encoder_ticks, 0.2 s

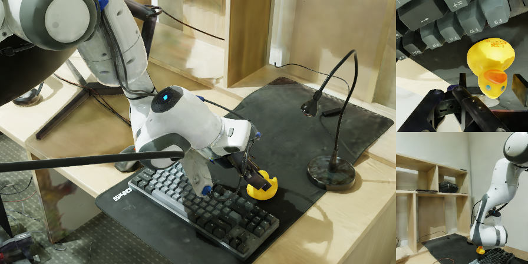R joints 2 44 -6 -119 30 204 -11, 686 -139 55, 59 -27 -76, 40 92 -1, 60. Camera -32 -697 814, 56 60 -57, 73 -68 0
2070,2553,1985,699,2391,4366,1922,60

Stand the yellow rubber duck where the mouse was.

2070,2568,1987,713,2394,4370,1928,19
